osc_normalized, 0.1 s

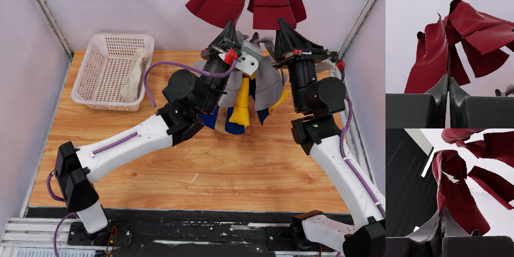R 363 -180 510, 88 15 45, 34 47 -82, 2. L 355 -65 509, 80 -40 46, -15 -86 -49, 2. Camera -161 -6 962, 50 3 -87, 3 -100 -2

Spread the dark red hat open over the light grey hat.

[0.006, -0.004, -0.009, 0.000, 0.000, 0.000, 1.00, 0.007, -0.003, -0.010, 0.000, 0.000, 0.000, 1.00]
